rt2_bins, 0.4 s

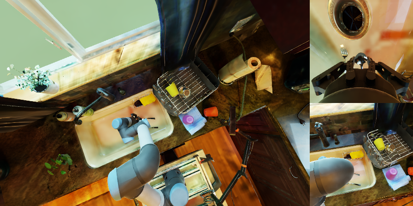R 530 93 -165, -9 -43 -90, 98 -20 0, 41. Camera 462 -41 1032, 13 -5 -99, -40 -92 0

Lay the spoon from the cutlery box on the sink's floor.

0 128 128 122 128 128 128 253
